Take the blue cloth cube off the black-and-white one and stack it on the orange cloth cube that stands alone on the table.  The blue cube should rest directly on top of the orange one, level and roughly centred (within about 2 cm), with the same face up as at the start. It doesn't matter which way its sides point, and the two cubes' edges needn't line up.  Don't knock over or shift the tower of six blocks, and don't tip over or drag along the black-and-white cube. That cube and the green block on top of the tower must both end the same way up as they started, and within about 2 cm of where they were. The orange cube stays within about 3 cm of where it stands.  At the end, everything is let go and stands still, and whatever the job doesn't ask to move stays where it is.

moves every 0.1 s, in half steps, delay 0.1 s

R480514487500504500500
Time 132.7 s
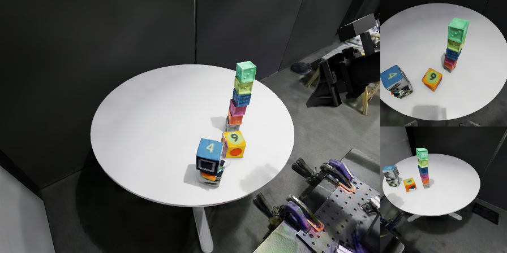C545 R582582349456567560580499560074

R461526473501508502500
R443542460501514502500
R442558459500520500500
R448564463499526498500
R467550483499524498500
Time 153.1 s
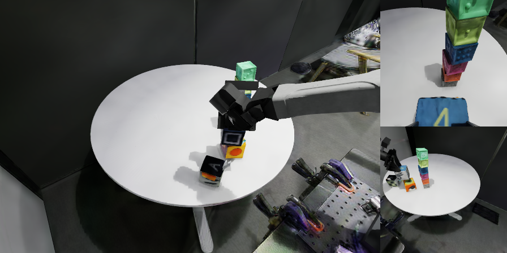C545 R541627373510558581599497490064

R509506516499492503490
R506506510497492503490
R507508508497494503490
R509508507496494501490
R508514503498494501490
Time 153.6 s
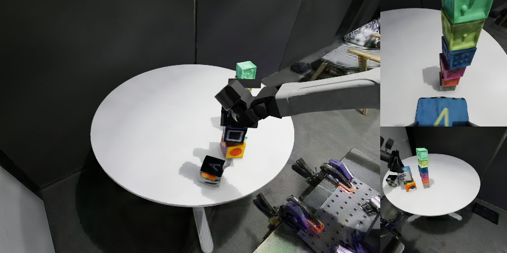C545 R543627377509558581600498490064

R504518499498494501490
R502518495498494501490
R500514496496494501490
R499510496
R500510496498496501514
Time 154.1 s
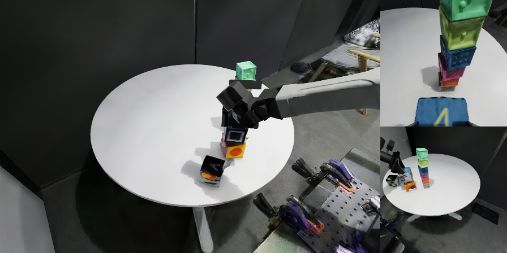C545 R544629377509558581600498491064

R500510496498496501511
R500510496498496501509
R502508495
R501504497
hold
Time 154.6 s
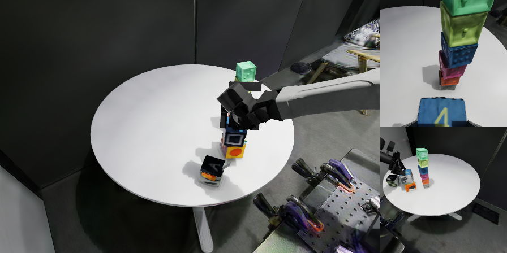C545 R544630377508558581600498492074

hold
hold
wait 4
R502488499501500502500
R502476499
R500458500505500507500
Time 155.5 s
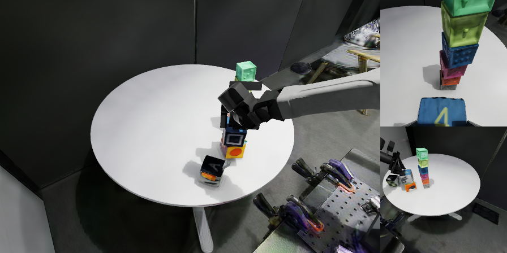C545 R544630377506558581600499493074

R500442500506500510500
R496438484505500507500
R491440471
R482460451
R478474440
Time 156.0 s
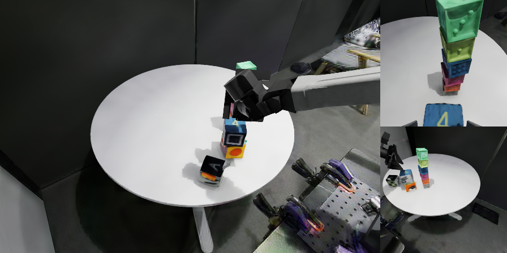C545 R543619376503556583600505493074

R475480439
R484478448
R496478474502508499500
R497476482504508500500
R496476484505508502500
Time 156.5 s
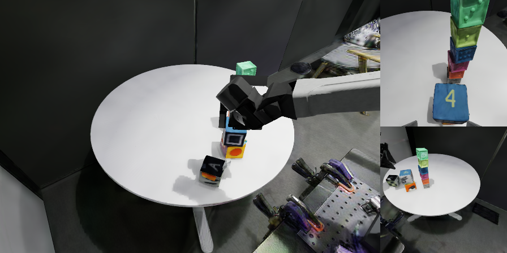C545 R539618365502558582600502496074

R493478483505508502500
R491480482505506502500
R488480481505504502500
R489480483505504502500
R491478482504504500500
